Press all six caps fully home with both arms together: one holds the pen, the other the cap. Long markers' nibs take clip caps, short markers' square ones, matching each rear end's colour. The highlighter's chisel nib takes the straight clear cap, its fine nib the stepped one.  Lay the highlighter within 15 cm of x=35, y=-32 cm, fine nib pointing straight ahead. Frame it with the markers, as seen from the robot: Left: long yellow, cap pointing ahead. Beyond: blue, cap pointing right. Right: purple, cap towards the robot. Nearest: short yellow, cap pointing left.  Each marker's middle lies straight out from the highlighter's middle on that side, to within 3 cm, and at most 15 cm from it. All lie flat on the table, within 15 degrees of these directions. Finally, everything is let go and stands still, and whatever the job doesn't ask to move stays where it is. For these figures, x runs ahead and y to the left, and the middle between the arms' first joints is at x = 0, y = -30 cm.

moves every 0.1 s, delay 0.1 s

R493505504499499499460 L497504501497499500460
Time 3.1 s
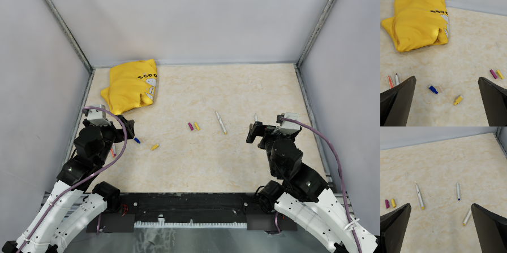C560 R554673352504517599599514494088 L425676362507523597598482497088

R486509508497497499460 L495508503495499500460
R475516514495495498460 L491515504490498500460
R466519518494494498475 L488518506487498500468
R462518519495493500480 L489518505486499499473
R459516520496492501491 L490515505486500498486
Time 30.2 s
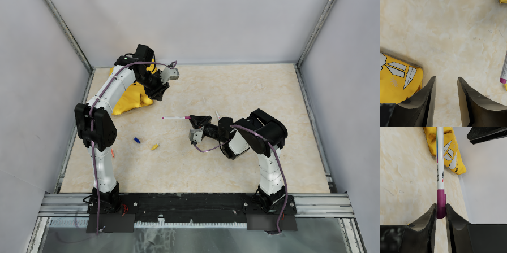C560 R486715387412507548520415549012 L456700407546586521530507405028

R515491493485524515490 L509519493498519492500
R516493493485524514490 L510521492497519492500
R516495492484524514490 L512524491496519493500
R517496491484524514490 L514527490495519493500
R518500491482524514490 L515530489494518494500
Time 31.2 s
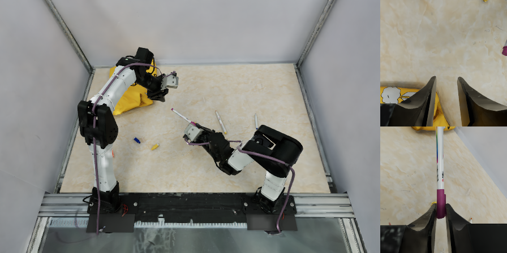C560 R492713377443514581563445554012 L461704408559580509493515401028

R520514487479525511490 L527522481494520493500
R518512487480525511490 L528522480493520493500
R516509488481525511490 L528523478493520493500
R514507489482524511490 L528523477493520494500
R514507488482524511490 L527524476492519494500
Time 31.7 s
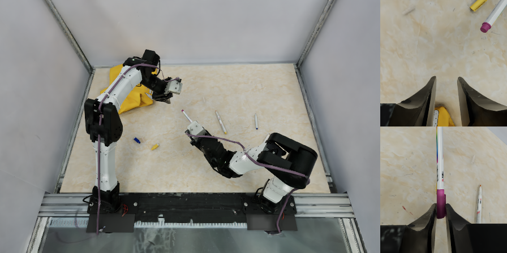C560 R497716370462529588581464547012 L468706406563578499473520406028

R515509487482524511490 L528523475492519494500
R515510486481525510490 L528522474492519494500
R515510485481525510490 L527523473492519494500
R516510484481525510490 L527522473491519494500
R517510483482525510490 L526522472491519494500
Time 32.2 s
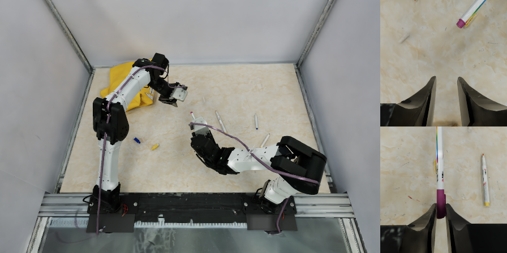C560 R500717365480545587593482531012 L476709403564576487454524414028

R518510482482525509490 L524522473491517494500
R517510482482525509490 L522522471490516495500
R515513484485522507490 L517520474489512496500
R513518486488519506490 L514517477489510496500
R509524490492513503490 L509516479489506497500
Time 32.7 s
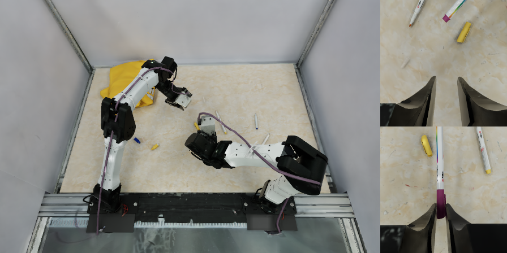C560 R505719360495561579600497508012 L484712399563574477440528425028

R505526494495509502490 L506515481488504498500
R501526497497505501490 L505515482488502498500
R501524498498503500490 L505515482488501498500
R501522499 L505516482487501498500
R500518499 L505516482487501499500
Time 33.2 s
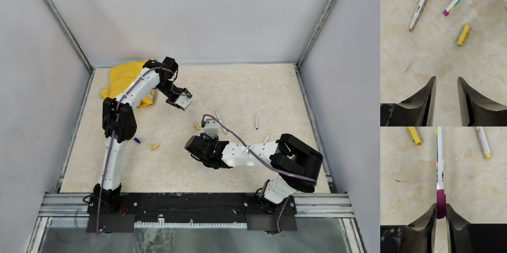C560 R506725358500565576600499501012 L484712399563574476438529427028

R500517500 L504516483488501499500
R500518500 L502513487491501500500
R501520499 L501505492495500499500
R502520499 L499500496
R501516500 L499500498
